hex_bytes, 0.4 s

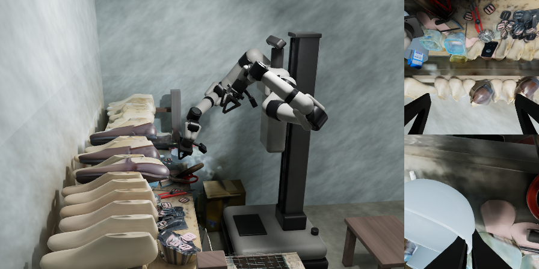R -111 787 1815, -37 90 25, 10 31 -95, 4. L 91 452 1574, -57 82 -2, 7 2 -100, 89. Camera 859, 0 34 94, 100 0 0

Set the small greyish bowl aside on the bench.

8618FB8128097FE7F1FFF800800800800800800023
